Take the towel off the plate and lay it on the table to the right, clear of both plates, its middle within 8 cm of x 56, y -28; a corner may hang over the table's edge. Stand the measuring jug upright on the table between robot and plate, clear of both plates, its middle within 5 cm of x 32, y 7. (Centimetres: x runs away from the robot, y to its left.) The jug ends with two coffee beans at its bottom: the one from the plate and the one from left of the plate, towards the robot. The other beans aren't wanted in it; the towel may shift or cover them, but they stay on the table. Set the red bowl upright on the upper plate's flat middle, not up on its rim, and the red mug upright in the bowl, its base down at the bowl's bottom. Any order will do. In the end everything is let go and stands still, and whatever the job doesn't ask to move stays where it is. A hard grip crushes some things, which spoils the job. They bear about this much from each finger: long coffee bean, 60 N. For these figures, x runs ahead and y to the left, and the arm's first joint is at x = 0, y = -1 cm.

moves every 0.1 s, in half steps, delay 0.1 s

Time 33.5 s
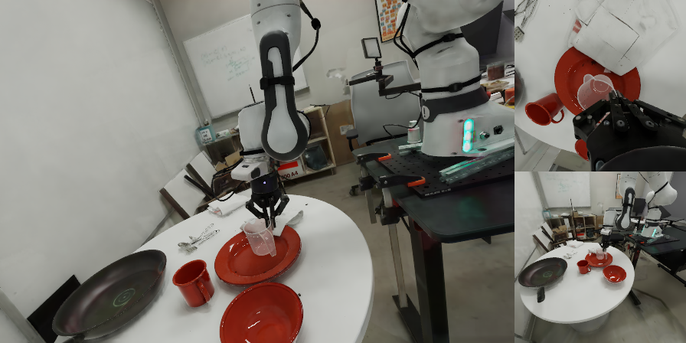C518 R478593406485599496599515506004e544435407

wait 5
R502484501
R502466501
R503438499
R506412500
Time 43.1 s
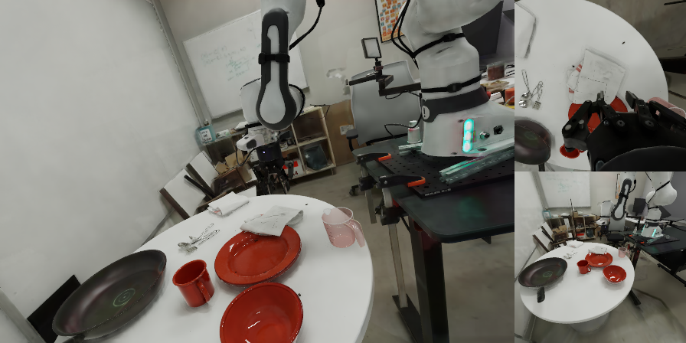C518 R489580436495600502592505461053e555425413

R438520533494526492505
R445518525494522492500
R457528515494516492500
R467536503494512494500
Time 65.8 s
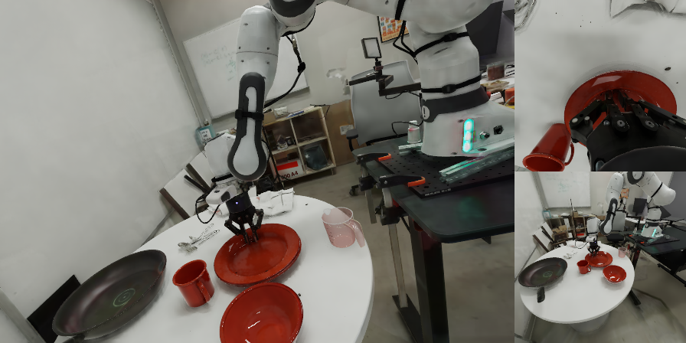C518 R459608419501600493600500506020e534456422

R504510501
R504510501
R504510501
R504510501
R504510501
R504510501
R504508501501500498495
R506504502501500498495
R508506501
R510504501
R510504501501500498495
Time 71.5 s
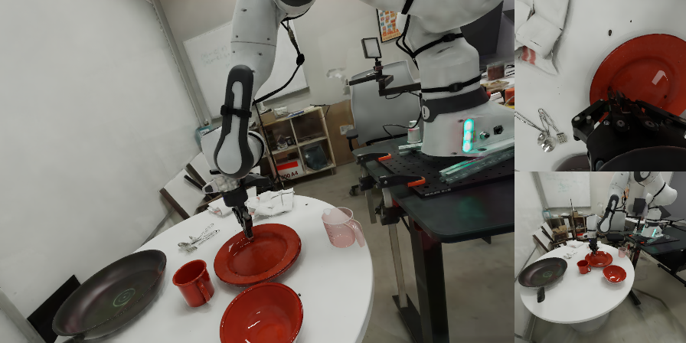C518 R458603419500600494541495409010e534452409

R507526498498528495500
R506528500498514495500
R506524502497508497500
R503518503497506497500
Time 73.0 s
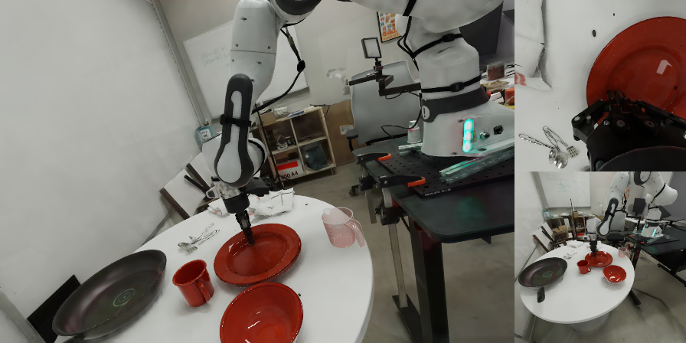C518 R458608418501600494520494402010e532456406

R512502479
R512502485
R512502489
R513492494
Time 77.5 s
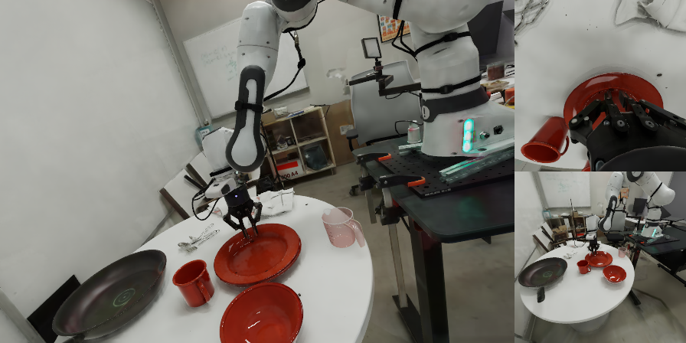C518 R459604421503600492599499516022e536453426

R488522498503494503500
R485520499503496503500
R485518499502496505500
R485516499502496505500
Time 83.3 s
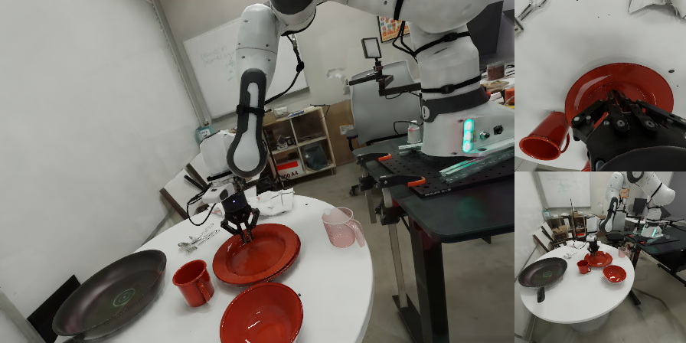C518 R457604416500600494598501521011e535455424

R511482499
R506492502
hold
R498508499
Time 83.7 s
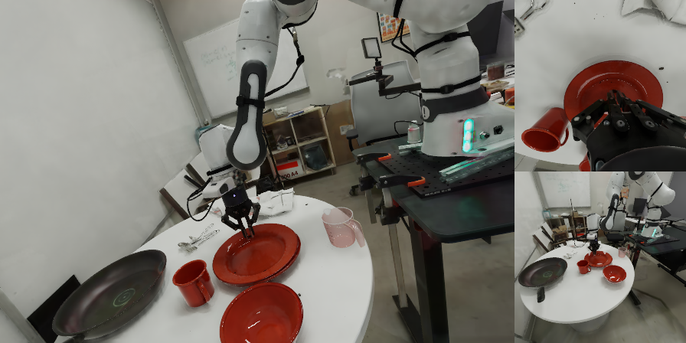C518 R459601416502600494598500521011e536451424

R496508499
R494508498
R492508497
R492508497
R492508497
R492506499
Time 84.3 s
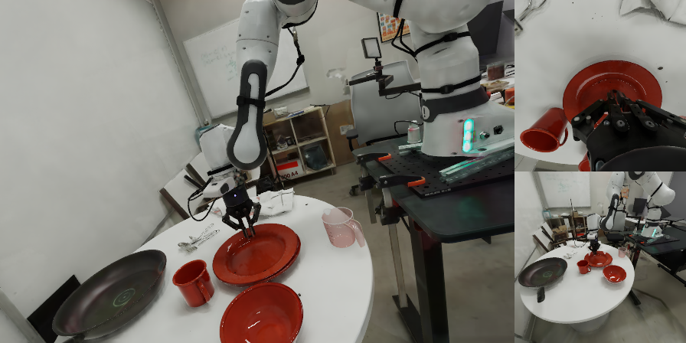C518 R459601416502600493598499520011e536451424

R492506499
R491504501
R494502500
R496500501
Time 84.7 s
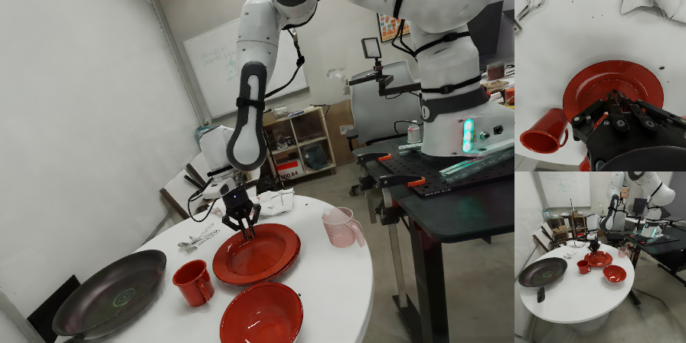C518 R459602416502600493598500520011e536452424

hold
hold
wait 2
R522486493502502501490
R543474485502504501490
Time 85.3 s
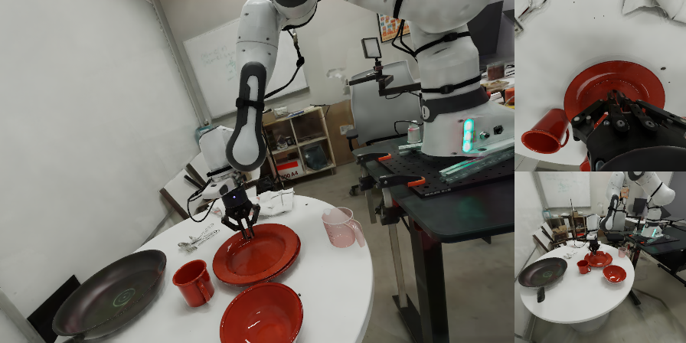C518 R458602416502600493598500520011e536452424

R579450474504508501490
R610426468506512502490
R635406464506514500490
R612418477506512500490
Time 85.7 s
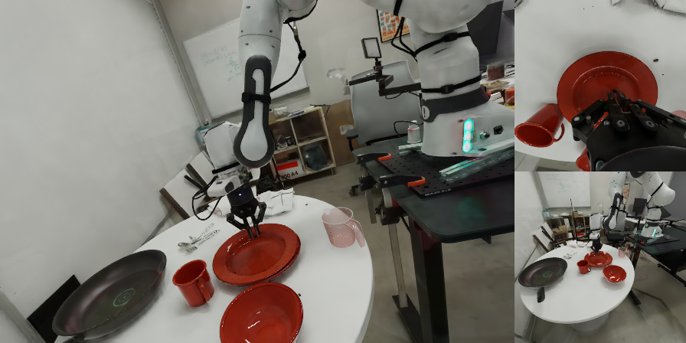C518 R466599412502600493598500518011e539447423

R617414479508514501490
R612424482508514503490
R617430481508514503490
R617434479506514502490
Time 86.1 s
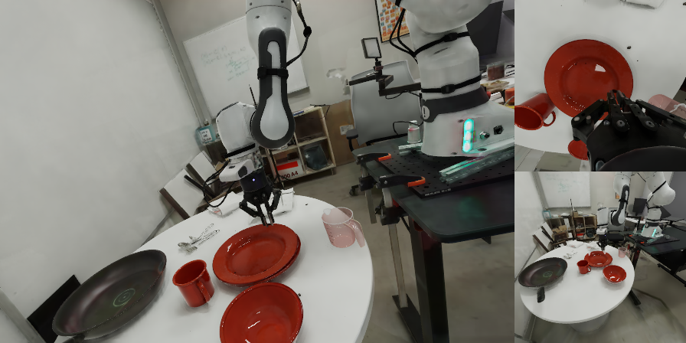C518 R479590407502600495599499514011e546434419

R591448489505512504490
R589456488505512504490
R592462485505512504490
R604466481505512504490
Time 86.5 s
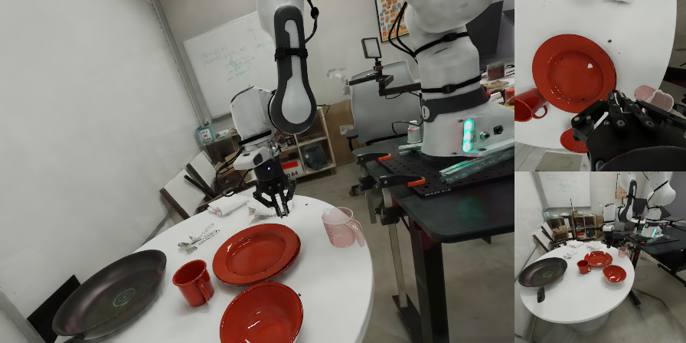C518 R491584404502600496599498510011e553426415

R584470485505510504490
R588474484505510504490
R590476485505512504490
R602480480507512505490
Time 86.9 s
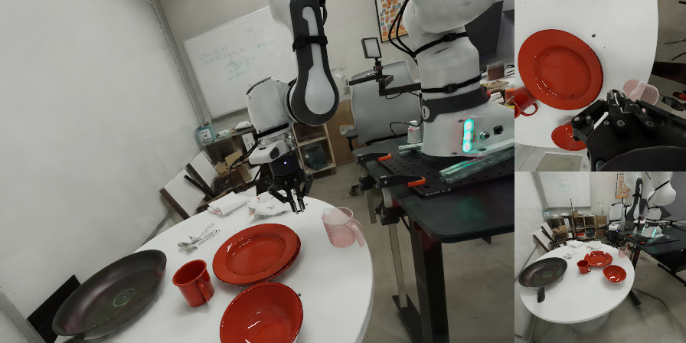C518 R502583401502600497600498506011e558422412

R581480486505510504490
R584486483505508504490
R587492481504510506490
R581496486504510506490
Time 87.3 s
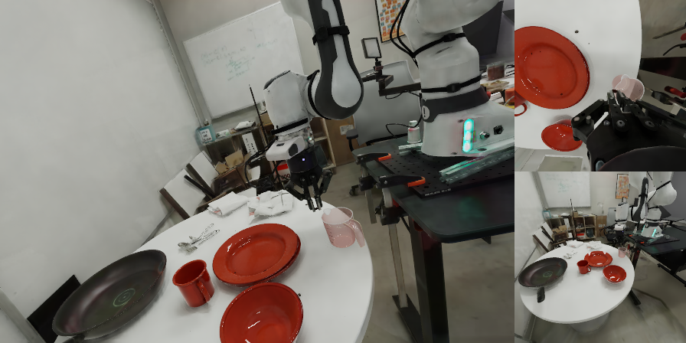C518 R513583398502600499600498502010e561419408

R566520487502506505500
R546536490501504504504
R527538495501504504505
R500500500500500500500
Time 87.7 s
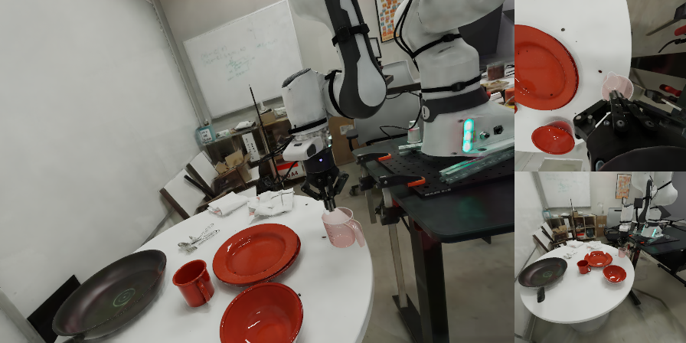C518 R521586396501600500600499500004e561420403

R500500500
R494490500
R501492503
R508492503
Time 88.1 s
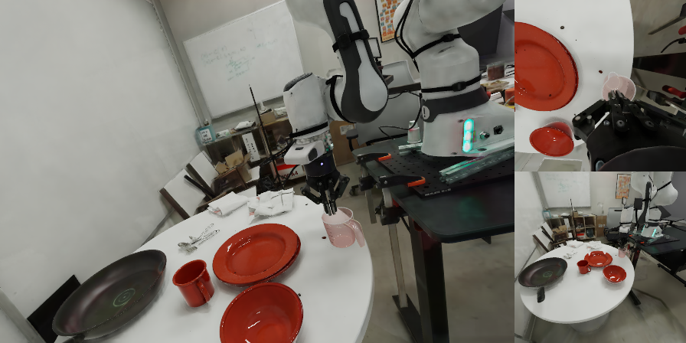C518 R521588396500600500600500501006e558421403

R510492501
R510492501
R525488502501500503514
R541482504500500506514
R558476503501498511528
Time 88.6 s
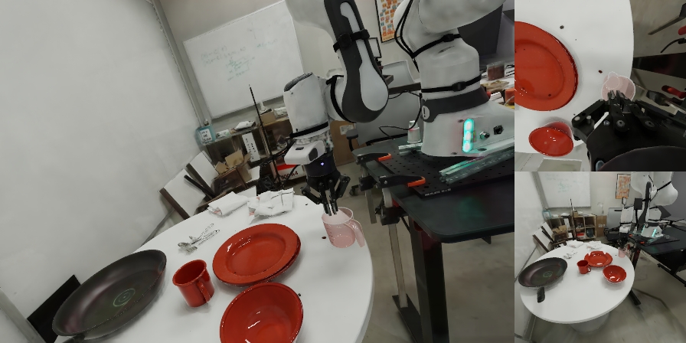C518 R521588396501600500600499501013e558421402

R568470498499496516519
R574464494500494519533
R577462493497494520526
R555476494499496516517
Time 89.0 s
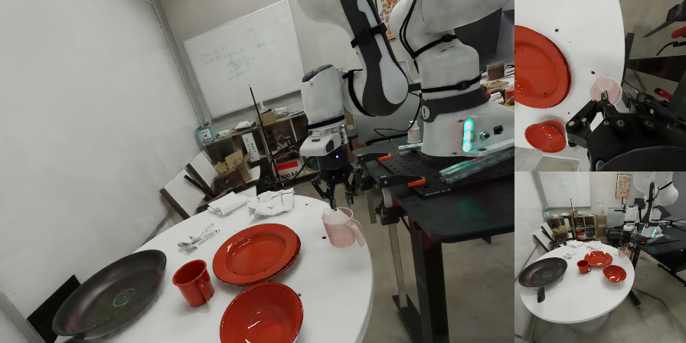C518 R530586397495600501600505504040e561420399

R533490497499498510509
R506508502499498508500
R487524506500498506500
R485542507
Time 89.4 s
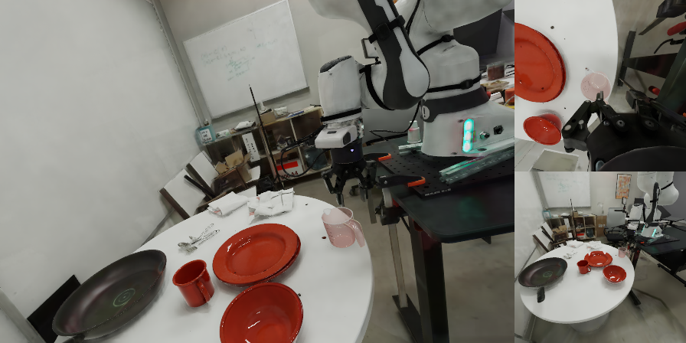C518 R535585395492600499600508505053e561420395

R485554507
R487548506
R492542504
R497534503
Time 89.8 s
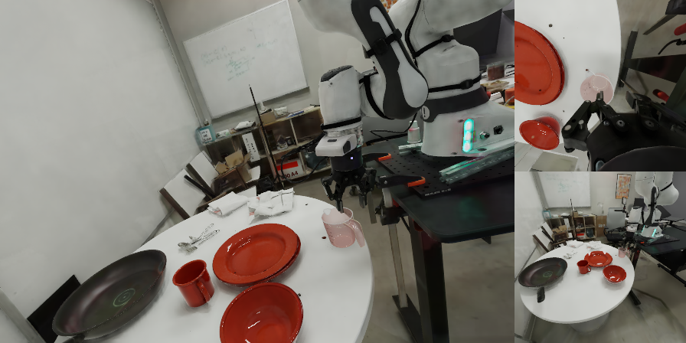C518 R534590396491600500599509506053e555425393

R497526501
R497520501
R496514501
R496508501
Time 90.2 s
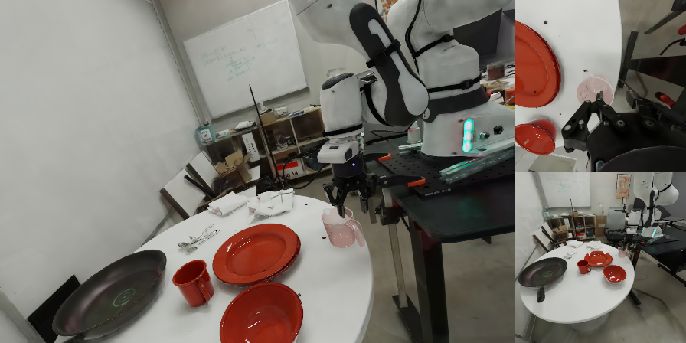C518 R534594396492600500599508507053e551429391

R494504500500504506460
R494502500500504506460
R496502501499504504460
R496502499499502504460
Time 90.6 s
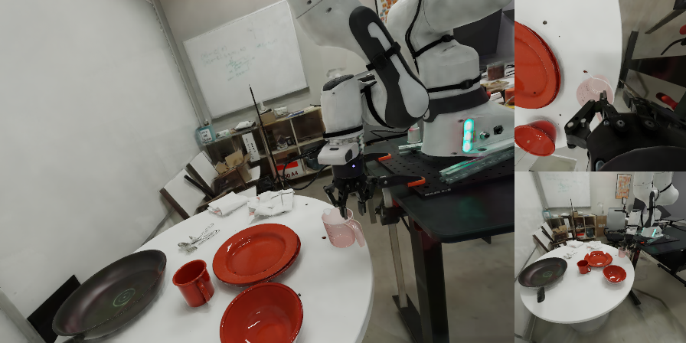C518 R534595396491600500599509506036e550431391

R498502499499502504468
R498500499499502502478
R499500502499500502487
R502500501500500500495
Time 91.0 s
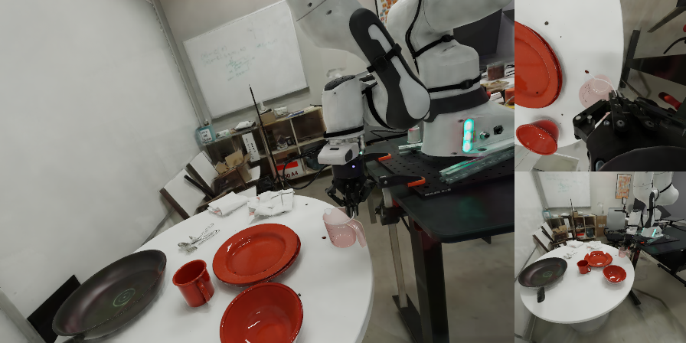C518 R533595396489599500599511505004e549431390

R504500501500500500495
R504500501500500500495
hold
hold
hold
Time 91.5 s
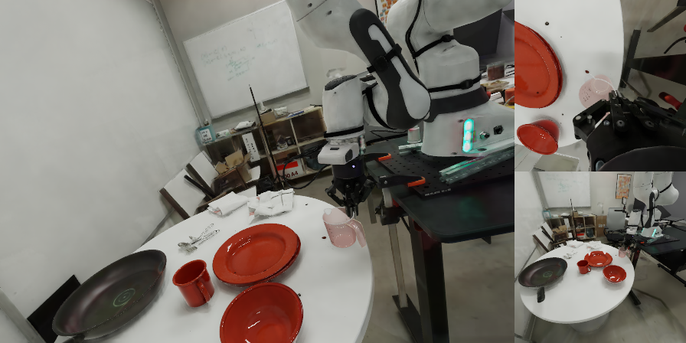C518 R533595396489599500599511505004e549431390

hold
R504482501
R506464502
R506464502
R504466501
R499472502
R499478504
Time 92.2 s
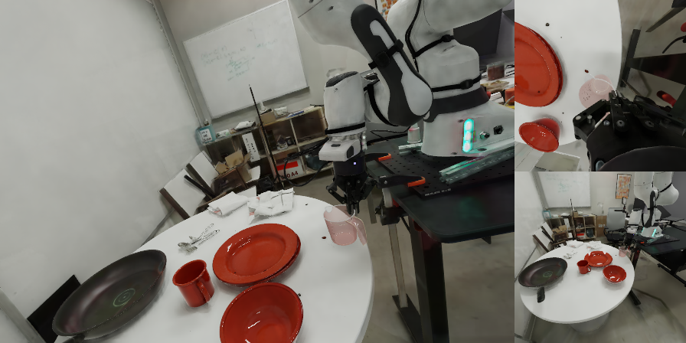C518 R534593396489599499599511504004e551430391

R497480503
R499482504
R497484503
R497486503
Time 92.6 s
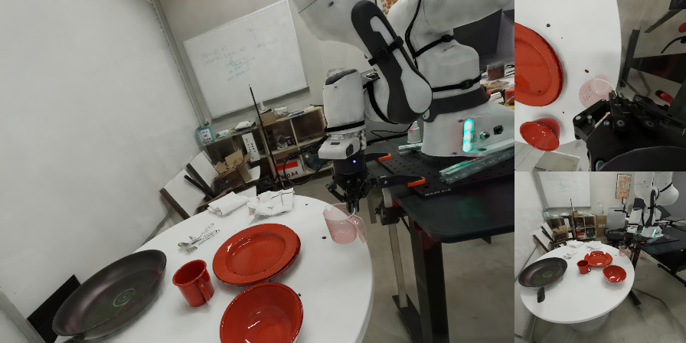C518 R534592396489599499599511504004e552428392

R499492502
hold
hold
R501504498
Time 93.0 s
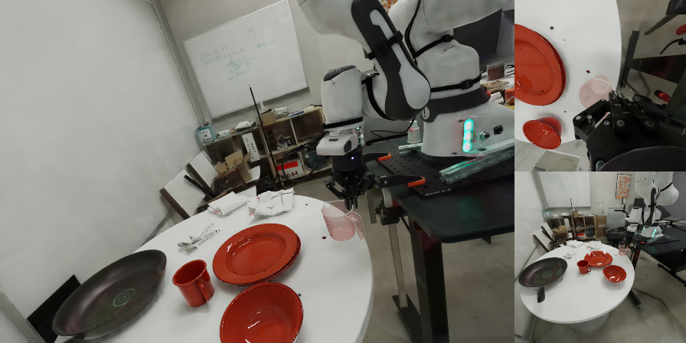C518 R534590396489599500599511504004e555426393

R501506498
R499506497
R499506497
R499506497
R500506500
R500506500
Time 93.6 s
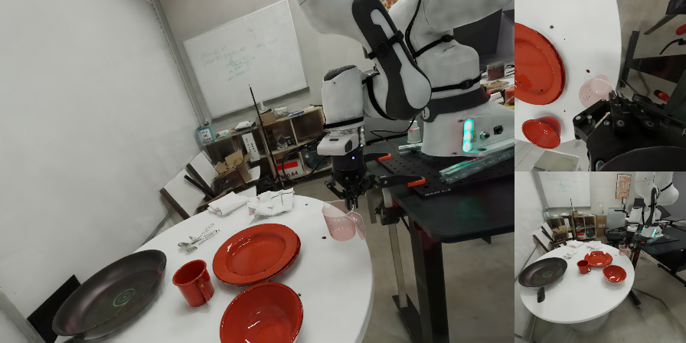C518 R534590396489599500599511505004e555426392

R498504499
R496504499
R496502499
R496502499
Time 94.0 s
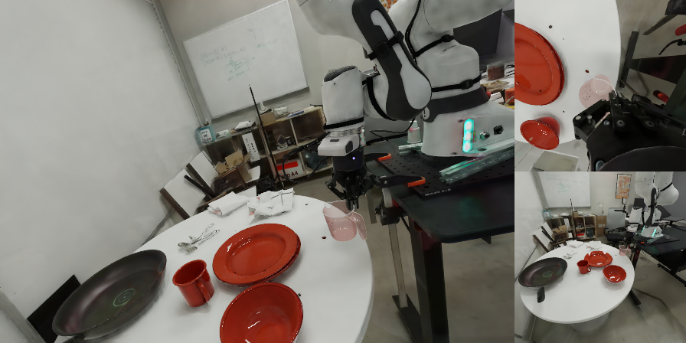C518 R535590396490599500599510505004e554426392

R505500480
R511498468
R516496459
R518502460
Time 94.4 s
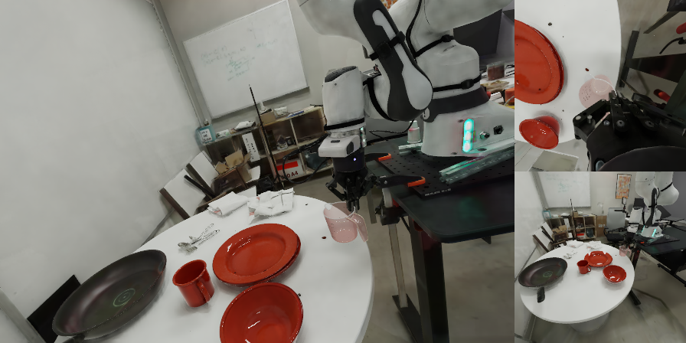C518 R535590394490599500599510506004e554426391

R522508467
R527512471
R529512478
R527516488
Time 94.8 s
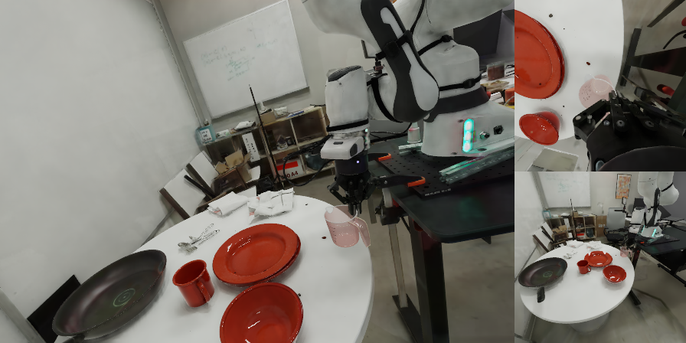C518 R534590390488599500599512506004e555427387

R530520493
R528518497
R530522498
R532524500
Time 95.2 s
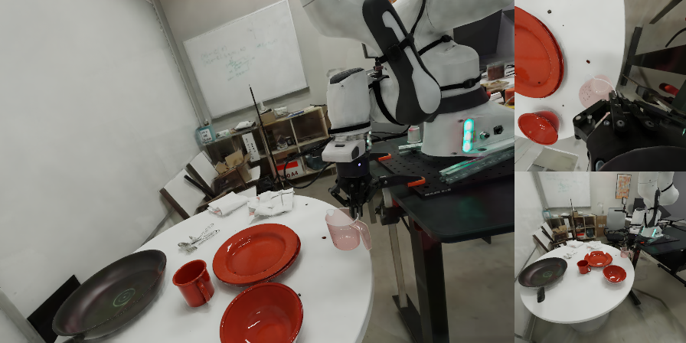C518 R534592389488599499599512506004e554428385

R534524501
R534524501502502494535
R537522502502502494535
R537520502503504492534
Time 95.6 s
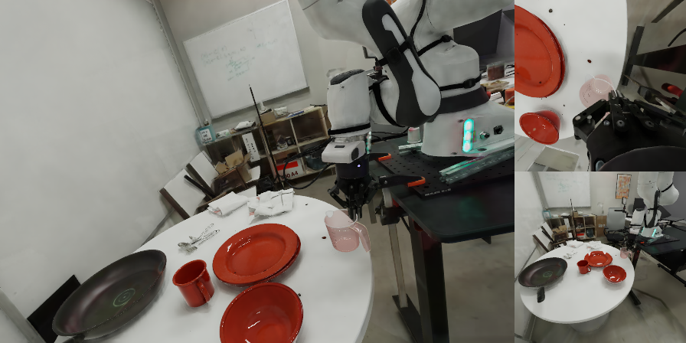C518 R533592388487599499599513506010e553430385

R542518502503504492525
R544514502503504492516
R546514503503502492508
R548512502503502492500
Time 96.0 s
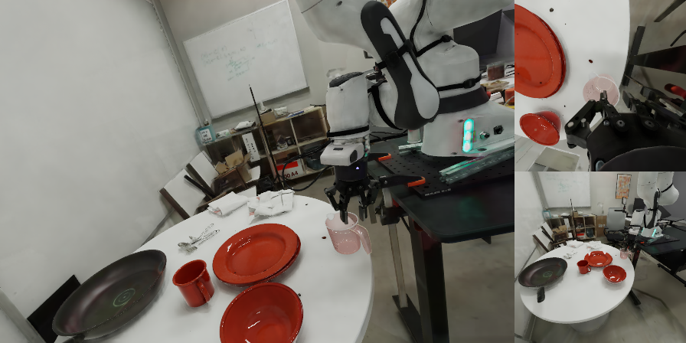C518 R532593388486599499599514506040e552431384

R548512502501502492500
R548512502501502492500
R548512502501502492500
R548512502501502492500
R548512502501502492500
R548512502501502492500
R548512502501502492500
R548512502501502492500
R500500500500500500500
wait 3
R491480501
R482460504
R471450509501484498500
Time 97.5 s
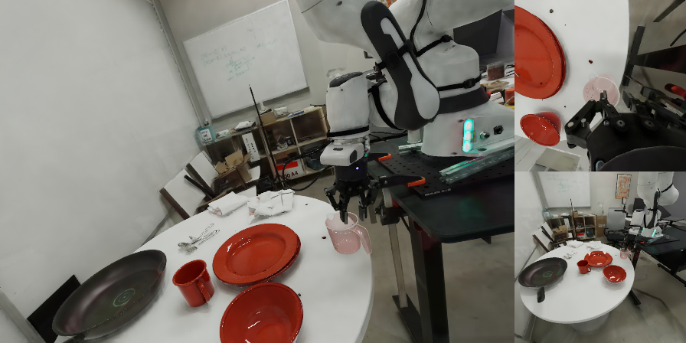C518 R532593389486599500599514505040e552430385

R461440514501468496500
R452438523503454497500
R444440533503448497500
R442450539503444499500
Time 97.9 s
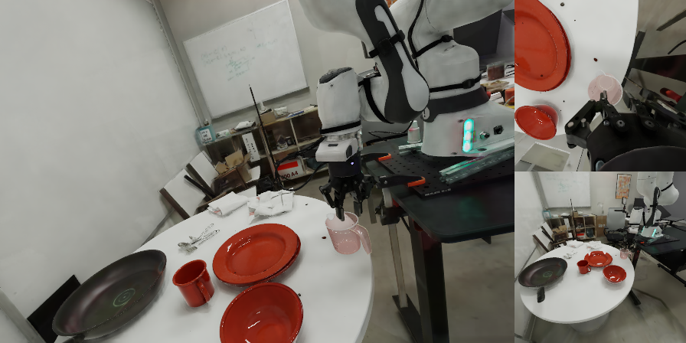C518 R529589389490599499597510520040e556425390

R443458542503442497500
R444468544505442498500
R444474546505442498500
R442480545505440498500
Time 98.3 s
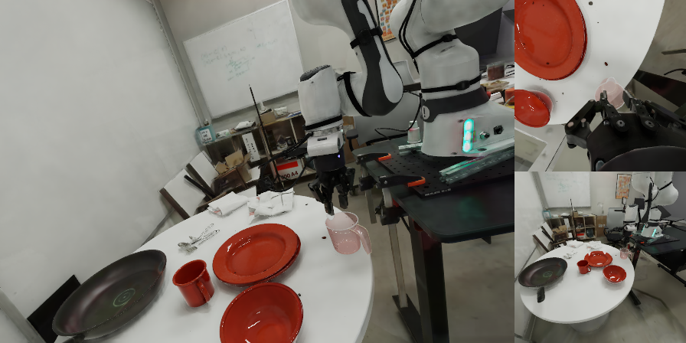C518 R524586394493600497588507546040e559421402

R442482545505440498500
R441484549505440498500
R441484549507440498500
R443490548507440498500
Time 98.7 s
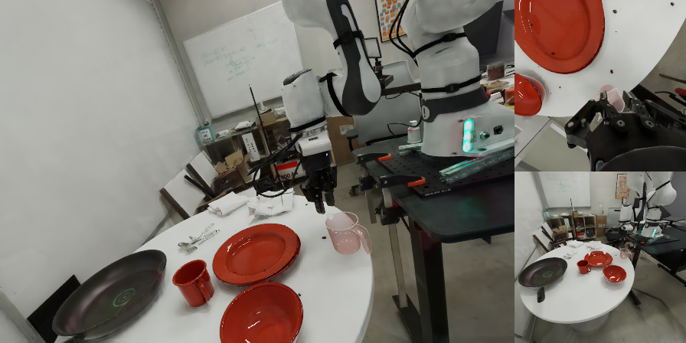C518 R518585398497600497574504567040e560421412

R449496544507440498500
R458520536505450498500
R466542531503460497500
R478568520503474499500
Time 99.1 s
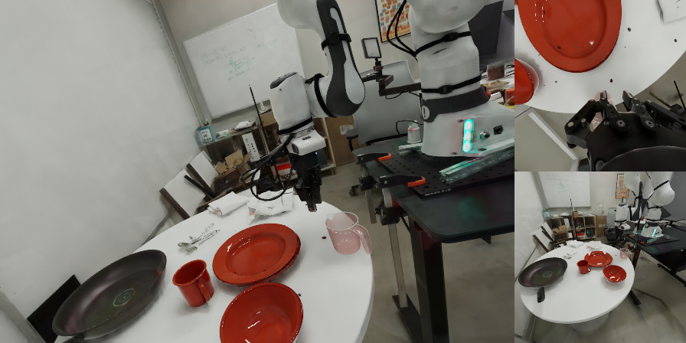C518 R512585403499600499551501586040e559422419

R487582514503484499500
R489576509502490501500
R487568502
R483554500
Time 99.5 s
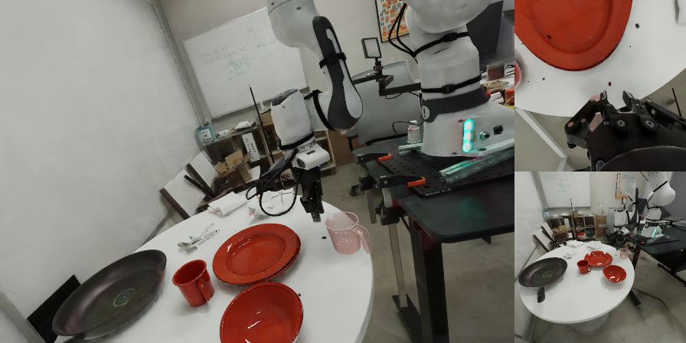C518 R514595405502600500544499590040e551429419

R480544504
R477528505500500506500
R477522505500500506500
R479518505500500506500
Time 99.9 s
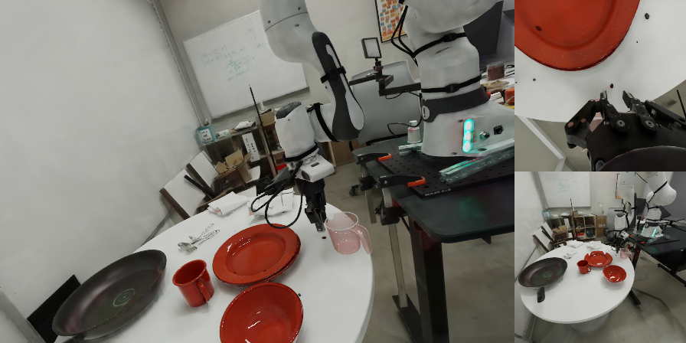C518 R514602404503600500543499590040e545435415

R479516505500500506500
R481516506
R482516504
R482516504
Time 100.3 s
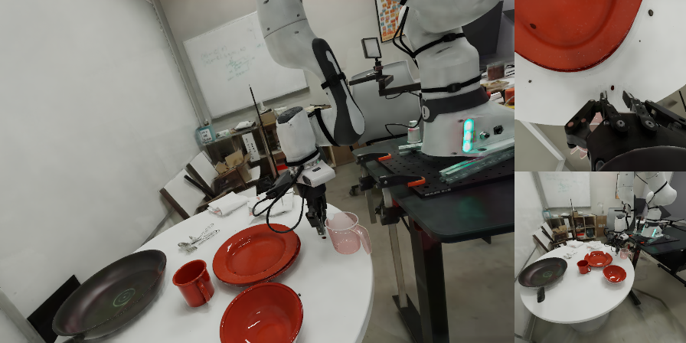C518 R514605404502600501543498590040e542438413

R482512504
R480506504
R479502505
R479496505498500506500
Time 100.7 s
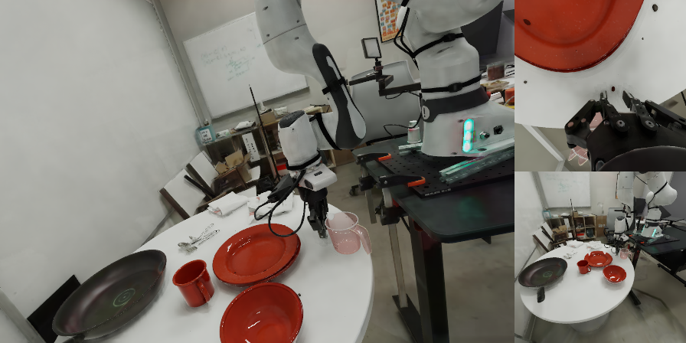C518 R514607404502600501543498590040e540440411

R479494505498500506500
R479494505498500506500
R481494506498500506500
R483494507
